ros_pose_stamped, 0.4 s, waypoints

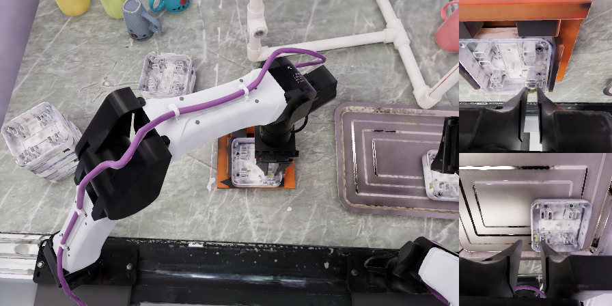R 206 -395 80, 38 -3 -93, -5 -100 1, 30. L 201 -58 53, -3 -1 -100, 0 -100 1, 16. Camera -2 7 706, 34 3 -94, 3 -100 -2
right_pose: {position: {x: 0.2057, y: -0.3948, z: 0.0804}, orientation: {x: 0.981, y: -0.022, z: 0.193, w: 0.008}}
right_gripper: {position: 0.0302}
left_pose: {position: {x: 0.2007, y: -0.0584, z: 0.0525}, orientation: {x: 1.000, y: 0.002, z: -0.016, w: 0.004}}
left_gripper: {position: 0.0159}

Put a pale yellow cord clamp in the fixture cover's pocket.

right_pose: {position: {x: 0.2058, y: -0.3948, z: 0.0807}, orientation: {x: 0.981, y: -0.022, z: 0.192, w: 0.008}}
left_pose: {position: {x: 0.1950, y: -0.0571, z: 0.0425}, orientation: {x: 1.000, y: 0.005, z: -0.020, w: -0.002}}
left_gripper: {position: 0.0086}
